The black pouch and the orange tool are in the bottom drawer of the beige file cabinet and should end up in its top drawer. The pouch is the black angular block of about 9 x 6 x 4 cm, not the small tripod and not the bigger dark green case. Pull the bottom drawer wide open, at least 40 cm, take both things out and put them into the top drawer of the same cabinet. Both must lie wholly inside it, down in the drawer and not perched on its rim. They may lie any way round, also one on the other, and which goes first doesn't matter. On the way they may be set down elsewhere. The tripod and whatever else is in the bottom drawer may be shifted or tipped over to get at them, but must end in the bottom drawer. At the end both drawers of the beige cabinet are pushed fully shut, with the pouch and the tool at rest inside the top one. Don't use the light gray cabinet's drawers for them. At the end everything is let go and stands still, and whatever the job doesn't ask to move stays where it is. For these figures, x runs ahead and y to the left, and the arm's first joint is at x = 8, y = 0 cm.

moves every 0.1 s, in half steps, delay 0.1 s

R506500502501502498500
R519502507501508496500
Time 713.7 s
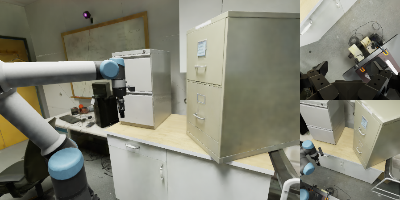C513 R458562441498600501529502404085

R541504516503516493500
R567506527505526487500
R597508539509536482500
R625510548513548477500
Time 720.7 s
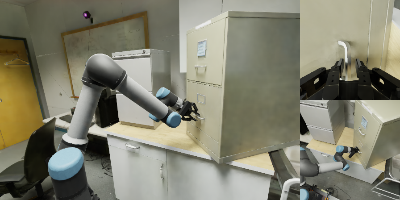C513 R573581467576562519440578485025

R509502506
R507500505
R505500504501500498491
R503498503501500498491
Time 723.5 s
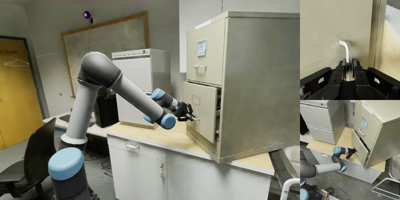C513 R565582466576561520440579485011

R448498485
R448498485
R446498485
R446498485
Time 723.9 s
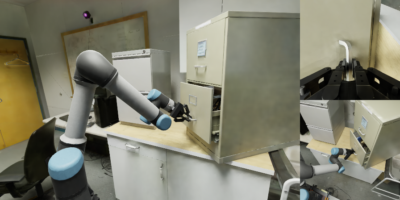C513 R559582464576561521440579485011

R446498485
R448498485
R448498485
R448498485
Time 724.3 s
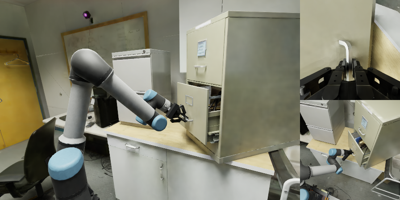C513 R554582463576561521440579485011

R448498485
R448498485
R448498485
R446498485
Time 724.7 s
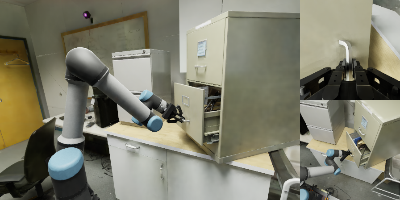C513 R548582461576561521440579485011

R446498485
R448500484
R448500484
R448500484
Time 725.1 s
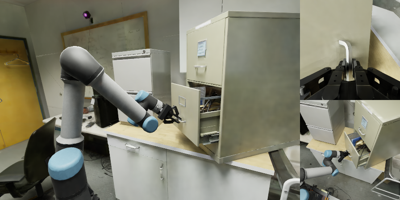C513 R542582460576561521440579485011

R448500484
R448500484
R447500483
R447500483
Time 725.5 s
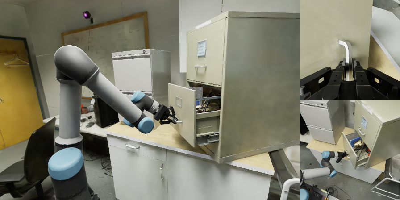C513 R537582458576561521441579485011

R447500483
R448500484
R448500484
R448500484
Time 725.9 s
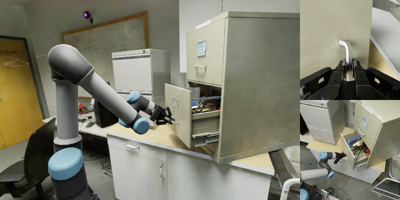C513 R531582457576561521440579485011

R448500484
R447500483
R447500483
R447500483502498501490
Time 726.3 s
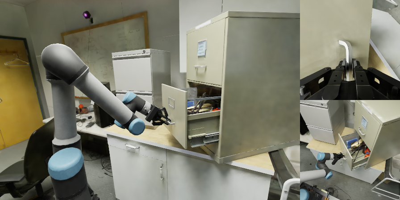C513 R525582456576561521440579485011

R447500483
R448500484
R448500484
R448500484
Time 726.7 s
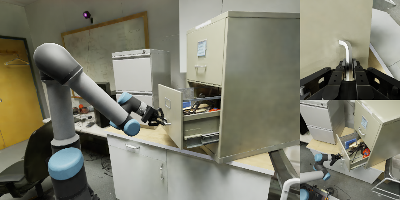C513 R519582454576561522440579485011

R448500484
R448500484
R448500484
R448500484
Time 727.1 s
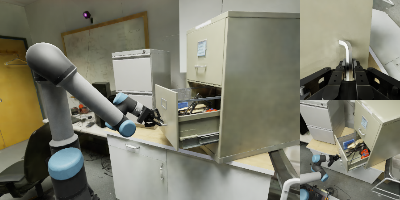C513 R514582453576561522440579485011

R448500484
R448500484
R448500484
R448500484
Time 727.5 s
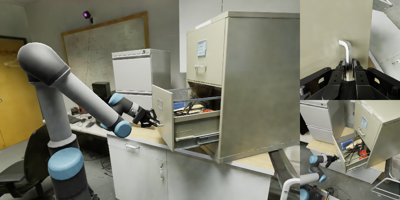C513 R508582451576561522440579485011

R448500484
R448500484
R448500484
R448500484
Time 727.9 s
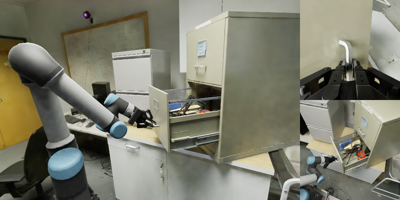C513 R502582450576561522440579485011

R447500483
R448500484
R448500484
R448500484
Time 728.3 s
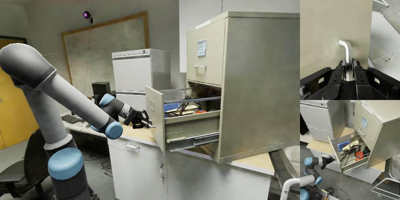C513 R496582448576561522440579485011

R448500484
R448500484
R448500484
R448500484
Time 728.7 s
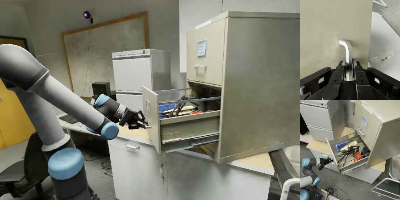C513 R491582447576561522440579485011

R448500484
R451500483
R462500487
R464502488
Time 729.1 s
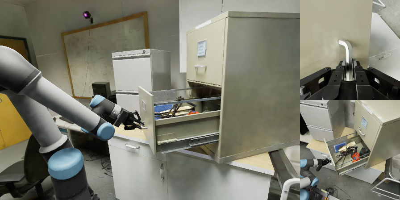C513 R485582446576562522440579485011

R466502488
R466502488
R466502488
R468502489498498499490
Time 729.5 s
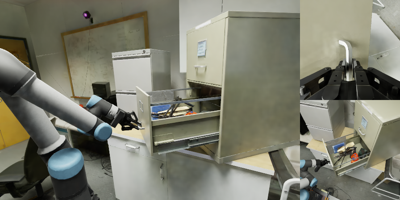C513 R481582445576561522440579485011

R470502488
R472502489
R474502490504502501490
R476502490507508503490
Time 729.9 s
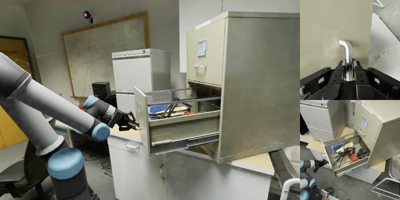C513 R478582444576561523441579485011

R478502491511512504490
R480502492509510504490
R481502493502504501490
R483502493496496500490
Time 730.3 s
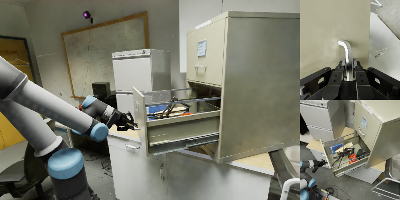C513 R476582443576561522439579489012

R483502493490488498490
R485502494490486498490
R485502494492488499490
R487504495496492500490
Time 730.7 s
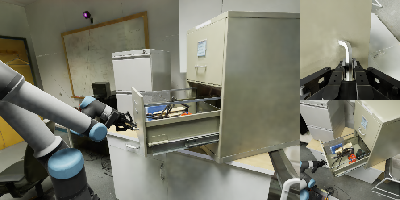C513 R474582443575562523440579485011

R489504496
R490504494506504502490
R490504494509508504490
R490504494513514505490
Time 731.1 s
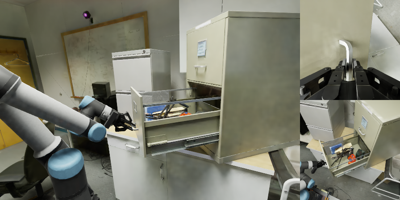C513 R473582442575562524440579484011

R488504493513514505490
R488504493507506503490
R487504495500498500490
R489504496492490499490
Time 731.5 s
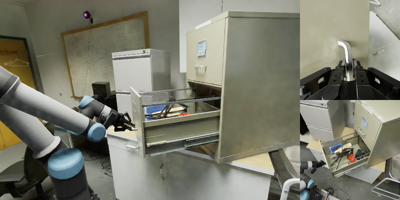C513 R472582442575562524438578490012

R491504496492490499490
R493504495492492499490
R495504496496494500490
R495504496
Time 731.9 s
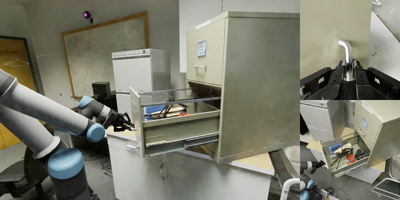C513 R471582442575562524440578486011

R495504496
R495504496
R497504497
R497504497
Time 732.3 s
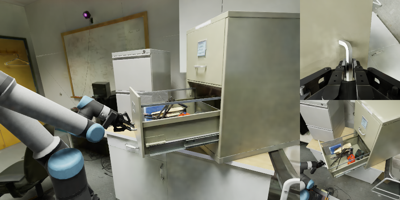C513 R471582442574562525440578485011

R497504497
R497504497500500500515
R497504497500500500515
R497504497500500500515
R499504497500500500515
